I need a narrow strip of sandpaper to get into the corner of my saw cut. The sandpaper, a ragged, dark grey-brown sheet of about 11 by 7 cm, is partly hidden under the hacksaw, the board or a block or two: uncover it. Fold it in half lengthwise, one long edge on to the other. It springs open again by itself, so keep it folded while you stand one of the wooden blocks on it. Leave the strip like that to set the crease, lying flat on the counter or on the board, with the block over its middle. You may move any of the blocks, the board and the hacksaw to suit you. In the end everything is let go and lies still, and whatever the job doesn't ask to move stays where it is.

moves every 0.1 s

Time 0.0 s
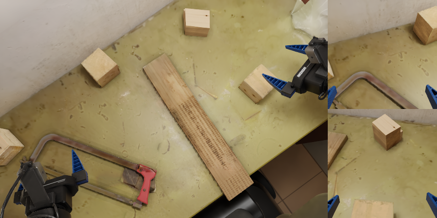C578 R580686319439560552565500576101e646669229 L436682255474557578595501531101e492676164

R500501500500496499500 L502502500499504500495
R501503500499491497500 L505504500497509501500
R503505501498485494500 L507507500494515501489e472483479
R503506501498480493500e531474538 L510509500493521501491e464475476
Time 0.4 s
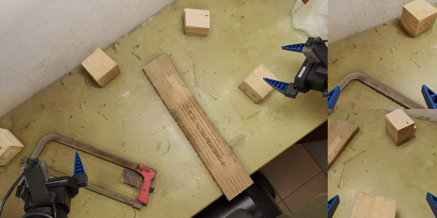C578 R579688318434564539550499586101e651665237 L439684255487560579599503513091e485671160

R505507502499474491500e532465548 L513515498490527503484
R506511501498469488500 L515516500490530503488
R505511502498468488500 L516514501490532503484e459467504
R503509503499468489500e504462558 L516514501489532504489e459464509
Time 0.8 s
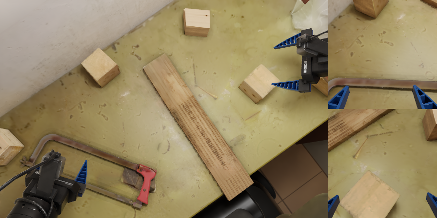C578 R581692318435575506506497600101e658652258 L446690255518571568594507467070e470660160

R503509503500468489500e499459555 L514515500489532505486
R506511503502468488500 L516515501490533505490
R504510502503468488500 L516514502491533506488e473467528
R502508502503469489500e477475540 L517514501491533506492
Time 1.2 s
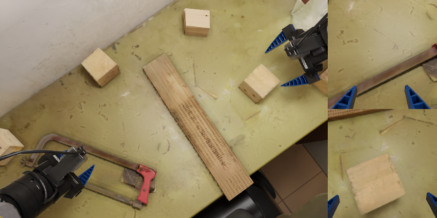C578 R583697317449584482463498593101e655641276 L452696255538580546570508429054e459649170

R501505503503473492500e481475532 L515515499492532508491
R503505502504477492500 L516515500493533509495
R501504501503484494500 L515515500494533510500e491473533
R501502502502490496500 L514514500495533511500
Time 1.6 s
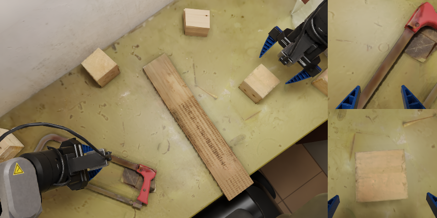C578 R584699318468590472433499574101e648633287 L459703254541590514521506402046e454636184

R501501501501495498500 L513513500496532511500
L515514501497532510500
Re503483504 L513512501498528509500
Re503479505 L512510501498524508500
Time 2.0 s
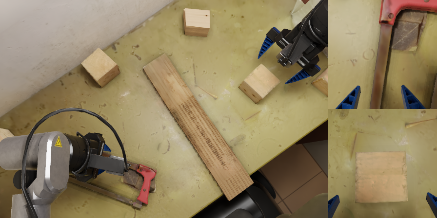C578 R584699318469591471431500572101e648629289 L464709254530595495477503403046e455633194

R504500502 L508507500499517506500
L507505500499511504500
L503503500499505502500e499491506
Re501488502 L502501500e498491503
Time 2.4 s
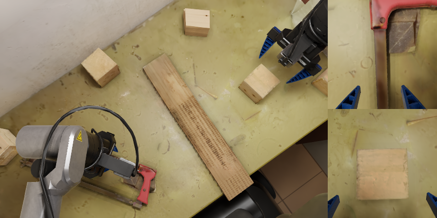C578 R584699318470591471431500572101e648628289 L467711255525596491464500407046e455631197

Re501489502 L497500499
R502500501
hold
hold
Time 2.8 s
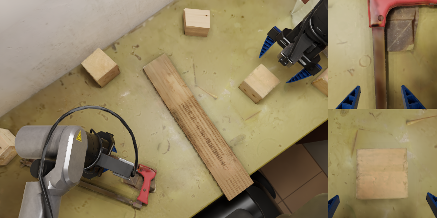C578 R584699318470591471431500572101e648626290 L467711254524597490464500407046e455630198

R498507498 L501509500
R496514496500502500500 L502517500500498500500
R493524491 L504525498
R492530488e497506500 L503527498e502503504
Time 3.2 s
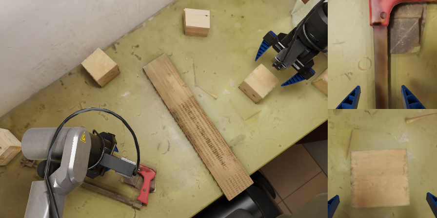C578 R582706317469591472432499574101e647628289 L467718255524597491466500406046e456633198

R491532487e495507501 L503525498e502500505
R491530489 L501520498
R492523491 L503515499
R493517492 L502512498
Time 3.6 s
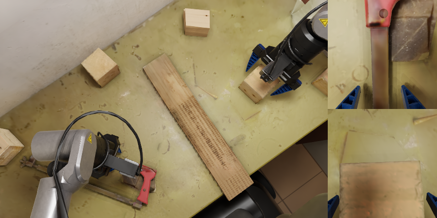C578 R579716313469591472432500573101e645632289 L468725254524597491466500406046e457634200

R497510496499501500460 L501507499500500500460
R499504497499501500460 L501503499500500500460e499496502
R500501499500500500460 L501501499500500500469e499495502
R500501499500500500460 L499500499500500500482
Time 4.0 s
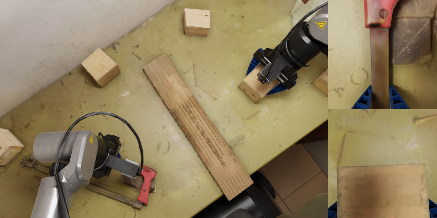C578 R578718313469591472433500574081e645633289 L468727254525597492466501406019e457633200

R500501499500500500460 L500500499499500500482
R500501499500500500460 L500500499499500500482
hold
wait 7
R501492499 L499491499
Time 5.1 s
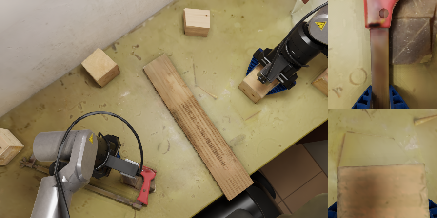C578 R578718312469591472433500574081e645632289 L468726254524596490465499406019e457633200

R501482499 L499481497
R500468501 L495478488
R499459502 L492481479
R498465503 L488490463501501500490
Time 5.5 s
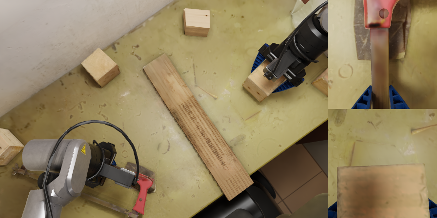C578 R578706312469591471433501574081e647626290 L466719246524597491465500407019e453628193

R499474503 L487497454e488479459
R499486502e501485503 L488503459e492483468
R499493502e500488503 L490506468
R500498501 L496513485
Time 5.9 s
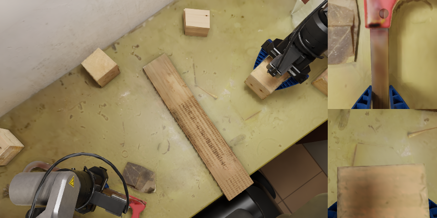C578 R578701312469591471433500574081e648622290 L461721231524597491464500407019e450623181

R499498501 L499518495
R499498501 L501515501
R499498501 L501511500
L499505501500501500527
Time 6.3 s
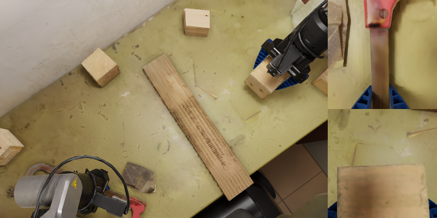C578 R578701312469591472433500574081e648621291 L461726231524597491464500407019e450625181

Re499494502 L500501501500501500527
Re499494501 L500500502501500500520
hold
hold
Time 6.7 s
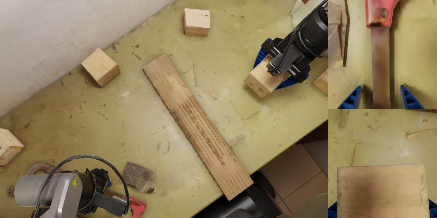C578 R578701312469591472433500574081e648620291 L461726231524597490463500407044e450626181

hold
hold
hold
hold
hold
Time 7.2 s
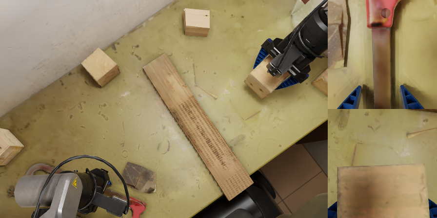C578 R578701312469591472433500574081e648620291 L461727231524597491463500407044e450625181

hold
L500491500
L499483500
L498472502
L497464502
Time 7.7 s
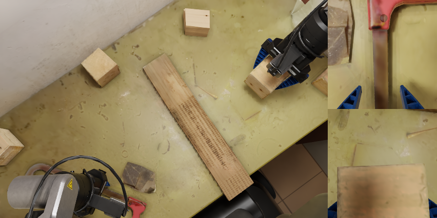C578 R578701312469591472433500574081e648620291 L461718231525596490463500407044e449622179

L496469503
L496478503
L498490501
L499497501
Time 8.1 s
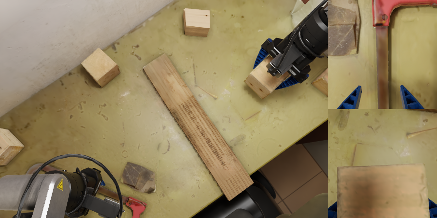C578 R578701312469591472433500574081e648620291 L459711232524597491463501407044e449618178

hold
hold
L501508498499499500500
L501517497
L503525496
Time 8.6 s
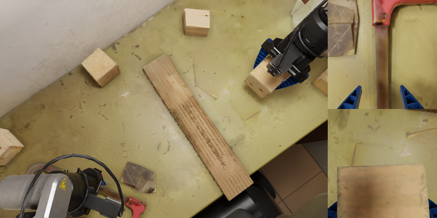C578 R578701312469591472433500574081e648620291 L459715231524597491464500407044e449619179

L503527497
L503525497
L503521497
L502516498
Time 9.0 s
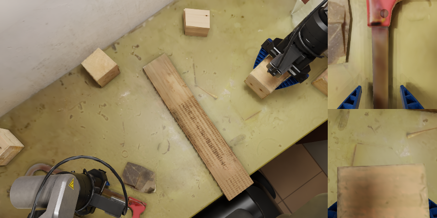C578 R578701312469591472433500574081e648620291 L460724231524597491464500407044e450624180

L502513499
L501507499500499500460
L501503498500499500460
L500501499500500500471
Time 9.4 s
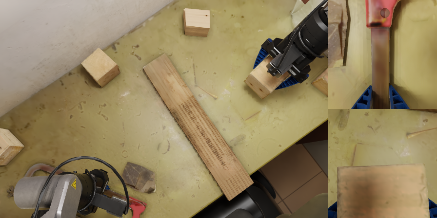C578 R578701312469591472433500574081e648620291 L461726231524597491465500406019e450625180

L500501499500500500482
L500501499500500500482
L500501499500500500482
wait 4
L500492499
L500483498
L496479494
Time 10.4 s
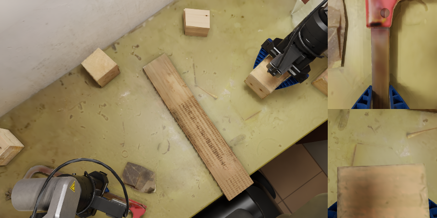C578 R578701312469591472433500574081e648620291 L461723229525596491465500406019e449623178

L492479492
L490491487500501500490
L490501486
L495512491
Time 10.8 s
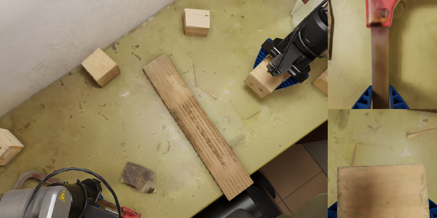C578 R578701312469591472433500574081e648620291 L457721224524597491464500407019e449621174

L498518496
L501515500
L501510500
L499504501500501500527
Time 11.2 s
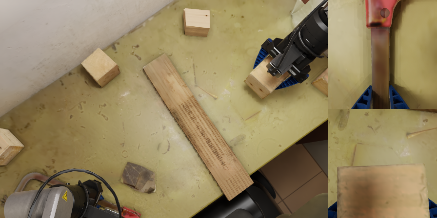C578 R578701312469591472433500574081e648620291 L457726223524597491464500407019e449623175

L500501501500501500527
L501500501500500500520
hold
hold
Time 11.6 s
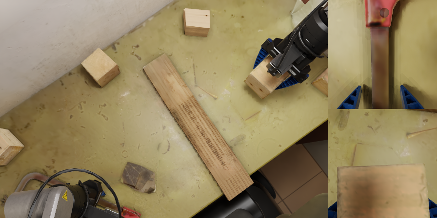C578 R578701312469591472433500574081e648620291 L457726223524597491464500407044e449624175

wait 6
R491500493500498500490 L499490500
R482500487500496500490 L499481500
R467500475499491501490 L500474503500500499500
R458500468499489500490 L503471505499500498500
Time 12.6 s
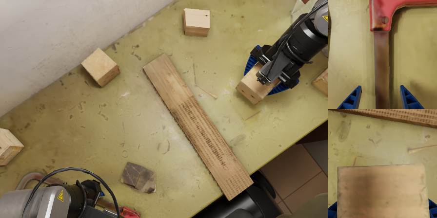C578 R569701306472591469427501569081e643624293 L458719224526596489463500407044e449621175

R449499462500487501490 L513482512497501493495
R445499460500485501490 L522495518496502488495
R444499459500485501490 L532504524495502484490
R444499460500486501490e446509512 L535507526494502482493
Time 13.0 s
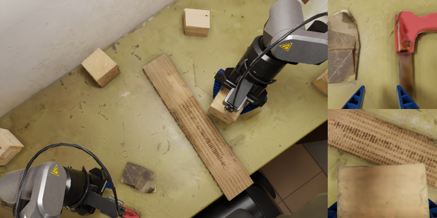C578 R547701290478591464415500553081e625632298 L468717231543588481461500408035e451625185

R445499459500486500490e441504509 L528507521495502486494
R445498460501486500490 L519505515496501491500e510508532
R446498461500485501490 L508502507498500496500e505497518
R447499461500486500490 L500501502
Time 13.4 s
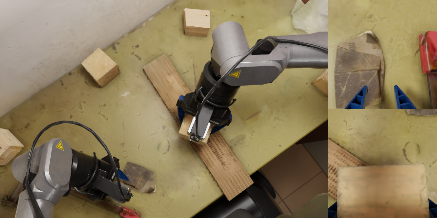C578 R527701276484590460407500538081e603634300 L476719236552582476459500409030e455630197

R454503466500489500490e442495490 L498500500
R462506471500490500490e452492488
R479514486501494499490 Le499491504
R489518491 Le499489505
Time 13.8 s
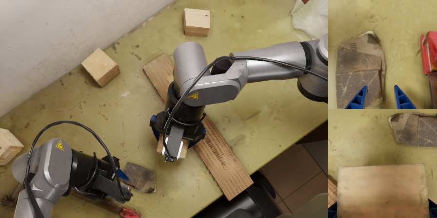C578 R511705266489591459403500525081e584633296 L476719236553582477459500409030e454628198

R497513497 L497500499
R500504497e499497501
Re500495502
hold
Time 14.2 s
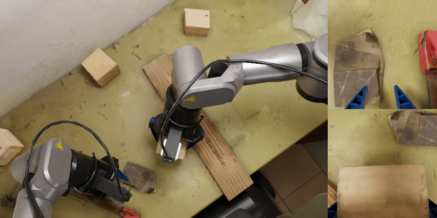C578 R511707265490591459403501525081e582633295 L475719236552582476459500409030e454627198

hold
hold
hold
hold
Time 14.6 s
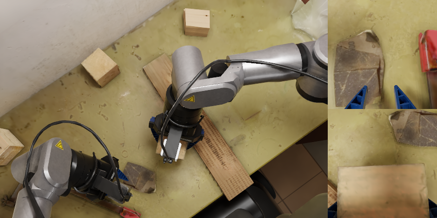C578 R511707265490591459403501525081e582634295 L475719236552582476459500409030e454627198

R496506497500499500490 L505507497
R491511494 L511515494500498500500
R488516490500498500490 L514519491
R486518488 L512519491499498500500
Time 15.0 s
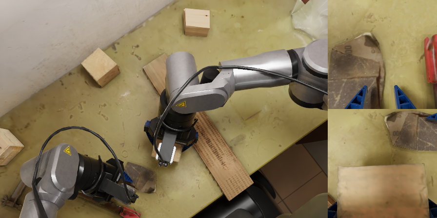C578 R508711263490591459403500523081e579635293 L478723235552582478461500408030e454629197

R491519491500498500490e486501491 L508514495
R496518495e491500494 L504510497
R499513501 L501505499500500499469
R499508499 L501502499500500499469e500496505
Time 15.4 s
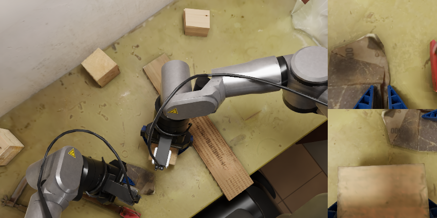C578 R505717261491591459402500521081e575636290 L480727234554582479462501407012e455631197

R500505499 L501502498499500500484e500495504
R501503499 L500502498499501501492
R501502499 L500501499500500501492
R501502499 L500501499500500500492
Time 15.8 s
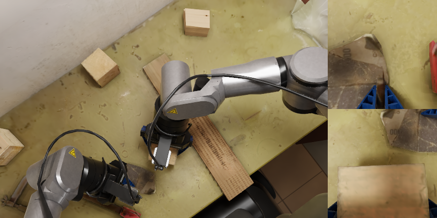C578 R505718261491591459402500521081e575636290 L480727234553582479462500407009e455629198

R501502499
R501502500
R501502500
R501502499
R501502499 L501493499
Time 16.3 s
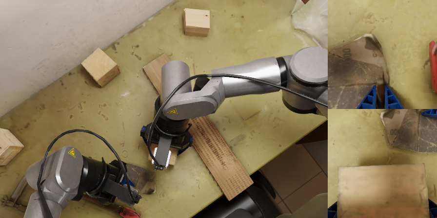C578 R505718261491591459402500521081e575636290 L480727233553582478462500407009e455629197

R501502500 L501485499499499501492
R501502500 L505486501498494501492
R501502500 L509491501497490501492
R501502500 L511492504494489501492
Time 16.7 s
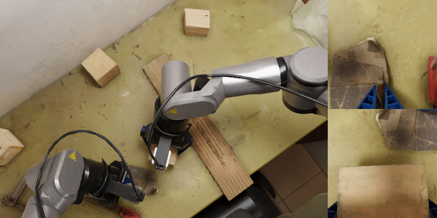C578 R505718261491591459402500521081e575636290 L482723233554582480471496405009e453626195

R501502499 L510491508492490502492
R501502499 L508488514496496501492
R501502500e498495501 L506487516
R501502500e498494501 L504487519504500499492
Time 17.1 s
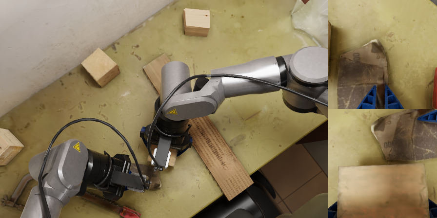C578 R504718260490590458402499521080e574636290 L485719238554582480479490403009e454624198

R502502502 L505486521509500498492
R502502503 L504490522514500497492
R502502503 L505494522517500496492
R502502503 L505499520518499496492
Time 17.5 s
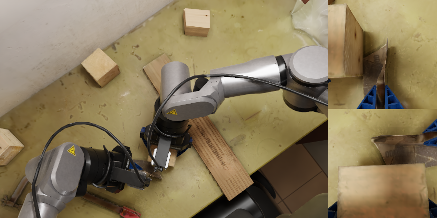C578 R504718260491590458402499521080e574635290 L487716247558582497478512403009e452624194

R502502503 L505502520519499496492
R502502502 L504508514517499496492
R502502502 L503513508515499496492
R502494502 L502515501509499497492
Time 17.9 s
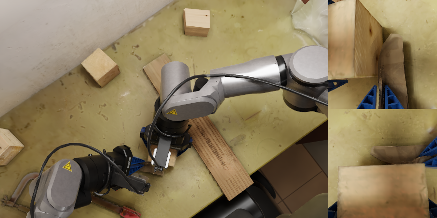C578 R505718260491590458402500521080e574635291 L488721252562577516479535409009e452628187

R502486502 L500515497504499499492
R499480501 L501508500
R497477500
R498485500
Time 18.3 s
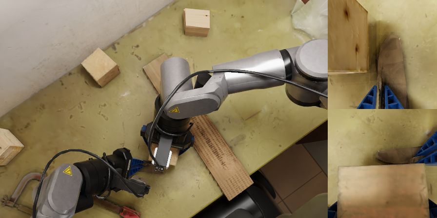C578 R505712261491591459402500521080e575632292 L488724252562576518480537409009e452631186

R498494500
R499498500
R499498500
R499498499
R499498499
R499498499
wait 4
R498499490
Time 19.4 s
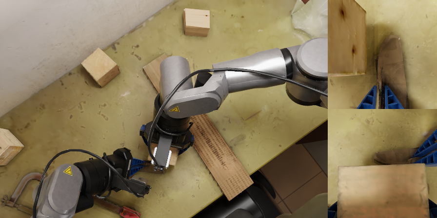C578 R505711261491591459402500521080e575631292 L488724252562576518480538409009e452631186

R497499480
R494500470
R494501465
R496505472
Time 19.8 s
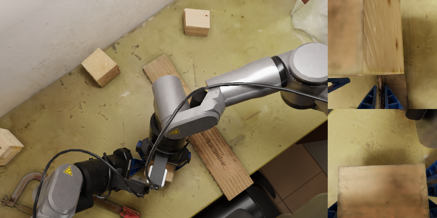C578 R502710249491591458402500522080e572632290 L488724252562576518480538409009e452631186

R498509483
R499508493 L499500500500500500514
R500504497 L499500500500500500514
R500502500 L500500500500500500510
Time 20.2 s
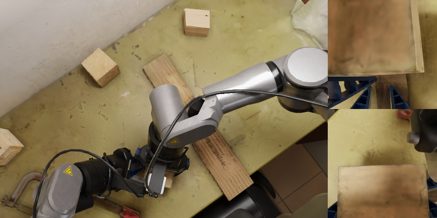C578 R502712246491591459402500521080e570632289 L489724252562576518480538410020e452631186

R500502500
R500502500
R500502500
hold
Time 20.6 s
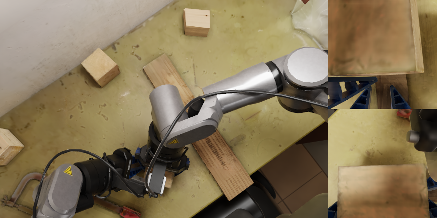C578 R502712246491591459402500521080e570633289 L489724252562576518480538410021e452630186

L498490500
L496481500
L482478503498500500509
L472481503495500501509
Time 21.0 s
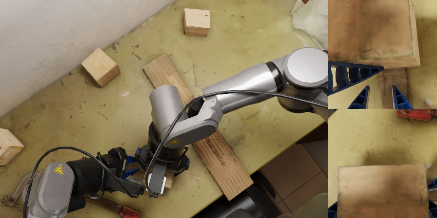C578 R502712246491591459402500521080e570633288 L484717251563577515480535408028e451627187

R493501502 L461483506494499502518
R485502505 L457483506494500501514
R480501506 L464487506496500502513
R477500506 L475490506497499502507
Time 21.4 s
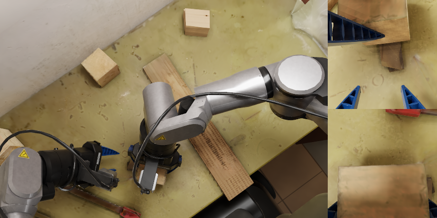C578 R496714248491591459402500521080e565633285 L469711253561579509479527406048e452626194

R481503505 L489495503
R484505504 L496499501
R492506502
R497506500
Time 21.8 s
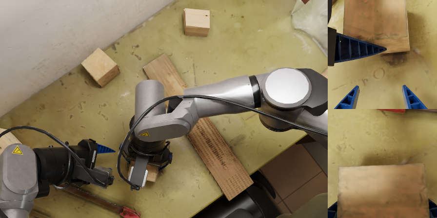C578 R491716250491591459402500521080e560634280 L467710254560579509480526406049e453626195

R499504499
R500502499
R501502500500500500522
R501502500500500500522
